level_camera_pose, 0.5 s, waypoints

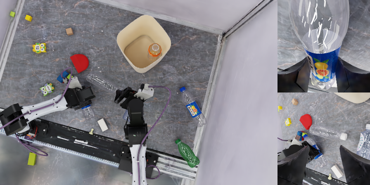R -63 1150 71, -19 61 77, 78 57 -26, 66. L -291 1357 30, -5 99 12, 92 0 39, 45. Camera 1382, 0 100 6, 100 0 0
R484787268481561577578557474066 L427839257495599512592500539045

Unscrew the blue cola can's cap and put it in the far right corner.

L426821257494599512592501539000
